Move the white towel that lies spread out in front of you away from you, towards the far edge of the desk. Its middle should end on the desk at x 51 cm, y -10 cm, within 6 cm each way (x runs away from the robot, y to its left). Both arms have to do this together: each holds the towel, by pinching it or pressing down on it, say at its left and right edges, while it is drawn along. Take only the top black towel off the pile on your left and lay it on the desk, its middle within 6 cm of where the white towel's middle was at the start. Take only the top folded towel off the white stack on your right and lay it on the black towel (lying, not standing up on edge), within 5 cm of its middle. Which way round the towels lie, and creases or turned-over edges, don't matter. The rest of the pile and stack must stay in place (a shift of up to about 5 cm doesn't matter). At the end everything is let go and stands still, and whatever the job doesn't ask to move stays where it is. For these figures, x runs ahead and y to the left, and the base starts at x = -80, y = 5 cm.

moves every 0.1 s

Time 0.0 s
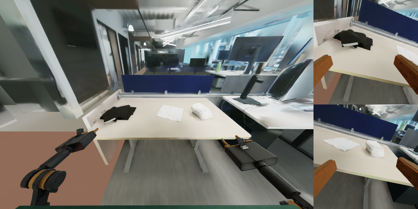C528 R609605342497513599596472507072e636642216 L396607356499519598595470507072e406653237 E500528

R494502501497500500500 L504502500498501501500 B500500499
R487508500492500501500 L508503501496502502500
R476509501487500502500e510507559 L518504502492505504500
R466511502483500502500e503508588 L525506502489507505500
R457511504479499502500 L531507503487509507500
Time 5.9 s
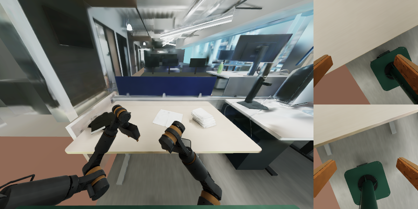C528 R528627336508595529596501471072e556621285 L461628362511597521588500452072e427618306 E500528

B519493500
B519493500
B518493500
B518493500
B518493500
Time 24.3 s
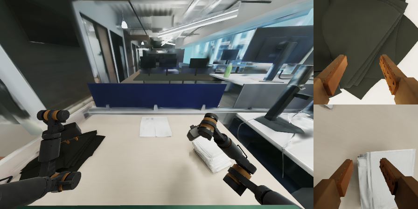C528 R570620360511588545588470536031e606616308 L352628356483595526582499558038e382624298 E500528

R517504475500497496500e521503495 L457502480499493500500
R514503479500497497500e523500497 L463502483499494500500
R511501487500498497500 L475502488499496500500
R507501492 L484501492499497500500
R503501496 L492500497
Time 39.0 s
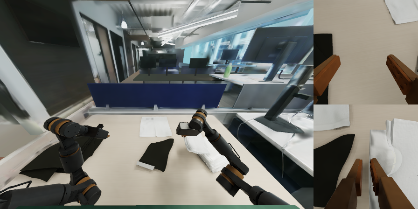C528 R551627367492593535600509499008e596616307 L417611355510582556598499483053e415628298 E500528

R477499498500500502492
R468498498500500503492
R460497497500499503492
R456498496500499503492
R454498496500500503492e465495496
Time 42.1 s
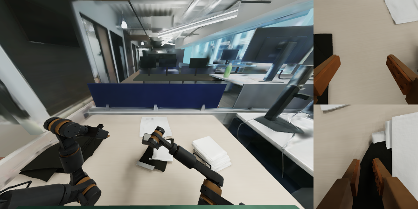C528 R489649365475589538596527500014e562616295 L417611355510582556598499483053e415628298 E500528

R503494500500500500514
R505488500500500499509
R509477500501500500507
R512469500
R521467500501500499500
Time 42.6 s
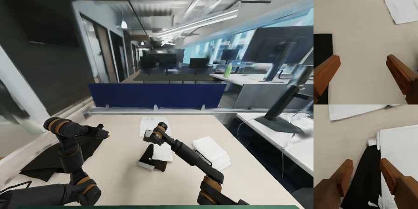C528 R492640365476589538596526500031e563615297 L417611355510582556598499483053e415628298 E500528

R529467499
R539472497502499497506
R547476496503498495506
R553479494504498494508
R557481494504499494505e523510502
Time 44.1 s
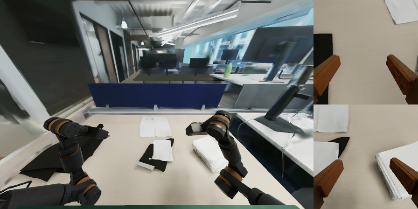C528 R562610357495586550600501508055e595618306 L417611355510582556598500483053e415628298 E500528

hold
hold
hold
hold
hold
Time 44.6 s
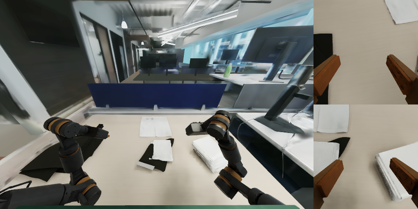C528 R562610357495586551600501508055e594618306 L417611355510582556598500483053e415628298 E500528

hold
hold
hold
hold
hold
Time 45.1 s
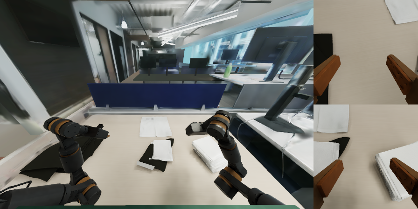C528 R562610357495586551600501508055e594618306 L417611355510582556598500483053e415628298 E500528

hold
hold
hold
hold
hold
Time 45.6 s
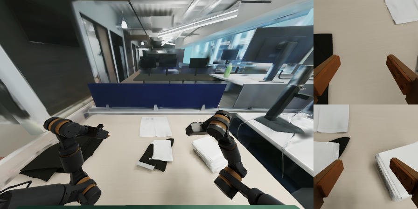C528 R562610357495586551600501508055e594618306 L417611355510582556598500483053e415628298 E500528

done
